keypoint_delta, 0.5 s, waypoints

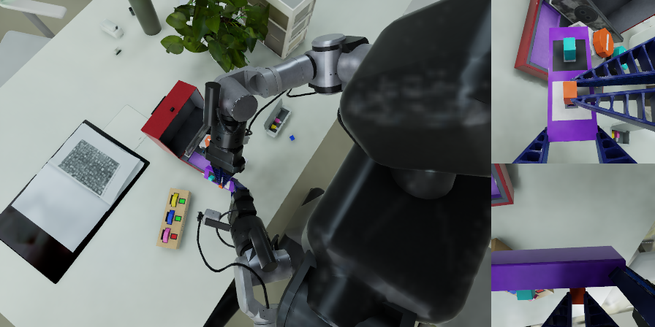R -74 773 156, -13 85 -51, 86 -17 -49, 12. L -40 789 148, -30 56 77, 21 -75 62, 40. Camera 918, 0 96 27, 100 0 0

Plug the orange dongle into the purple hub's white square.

R503505505511498496491502508 L500500500492530475508470525
